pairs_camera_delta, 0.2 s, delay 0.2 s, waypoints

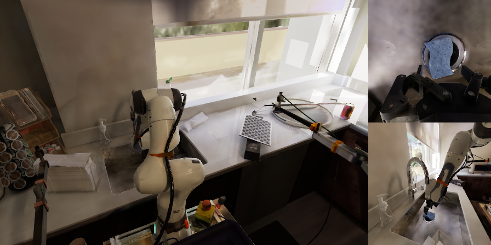R -210 268 1516, -4 81 58, -98 8 -18, 89. Camera 904, 0 -85 -53

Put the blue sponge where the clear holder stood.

position x=+0 y=+19 z=+8 rotation rx=+0.4 ry=-1.1 rz=-0.3 grip=+1
